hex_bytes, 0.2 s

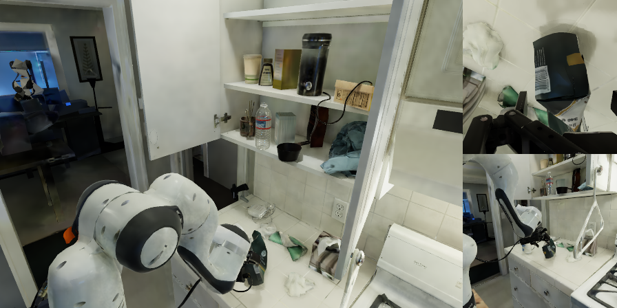R 60 784 770, 46 80 38, -87 33 36, 88. Camera 895, 0 39 92, 100 0 0

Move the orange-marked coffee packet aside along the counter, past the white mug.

8058028D27F78027FC009
